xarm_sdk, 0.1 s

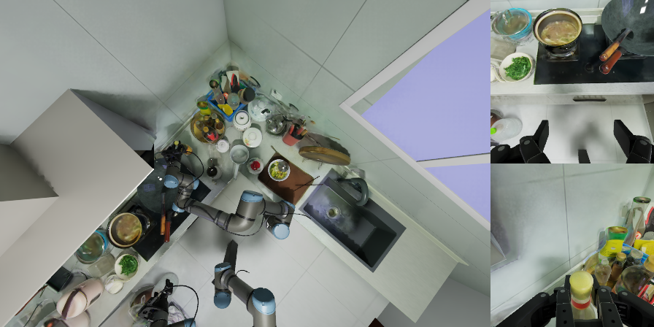R 919 -274 322, 66 -56 -51, -65 -76 0, 29. L 370 358 413, 48 2 -88, 0 -100 -2, 87. Camera 418 -394 1453, 7 -7 -100, -74 -67 0
right.set_servo_cartesian([919.4, -274.3, 321.9, -179.5, -59.6, -40.8])
right.set_gripper_position(278)
left.set_servo_cartesian([370.3, 358.1, 413.2, -178.8, -28.6, -0.5])
left.set_gripper_position(844)

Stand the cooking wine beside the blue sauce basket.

right.set_servo_cartesian([919.2, -275.7, 311.8, -179.8, -59.5, -40.6])
right.set_gripper_position(1)
left.set_gripper_position(850)
